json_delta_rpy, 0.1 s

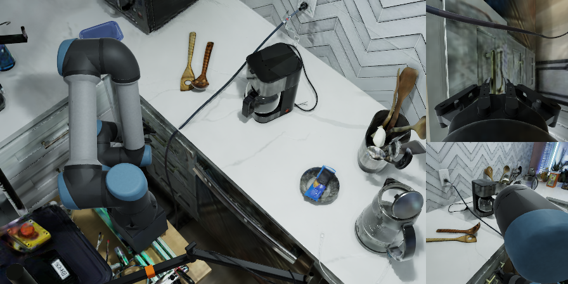R 271 275 -146, 69 -20 -69, -71 1 -71, 30. Camera -310 -706 1645, 36 38 -85, 73 -69 0

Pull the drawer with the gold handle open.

{"arm": {"position": {"x": -16.1, "y": -0.3, "z": 0.0}}}
